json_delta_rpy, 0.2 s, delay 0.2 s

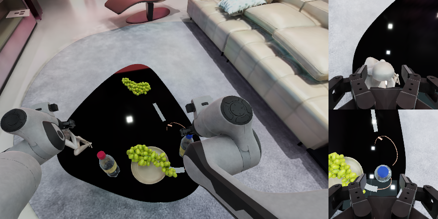R 516 -245 299, 41 0 -91, 2 -100 0, 62. L 740 320 207, 49 5 -87, 10 -99 0, 62. Camera 217 -43 865, 60 -16 -78, -26 -97 0

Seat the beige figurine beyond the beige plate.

{"right": {"position": {"x": -0.6, "y": 0.1, "z": -0.6}}}
